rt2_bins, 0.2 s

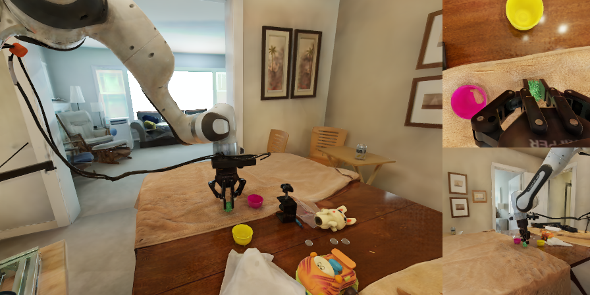R 588 -42 46, -12 -19 -97, -86 52 1, 24. Camera 204 -451 405, 63 73 -26, 75 -66 -2

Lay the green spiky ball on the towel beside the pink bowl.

0 128 128 128 128 127 128 212
